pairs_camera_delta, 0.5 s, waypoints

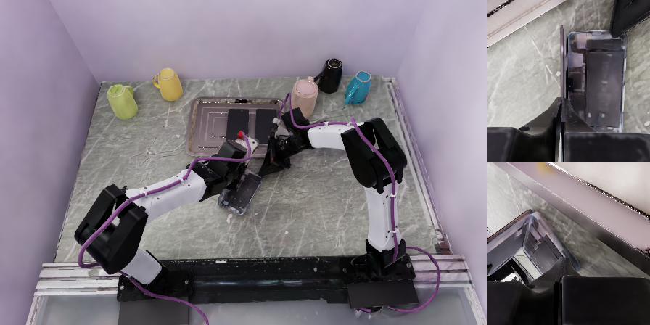R 58 28 1080, -70 38 61, 71 34 61, 0. L -34 39 1001, 24 -17 96, 87 47 -14, 3. Camera 965, -2 -51 -86

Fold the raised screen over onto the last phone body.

L: position x=+23 y=-5 z=-12 rotation rx=+11.7 ry=-13.9 rz=+6.6 grip=-3
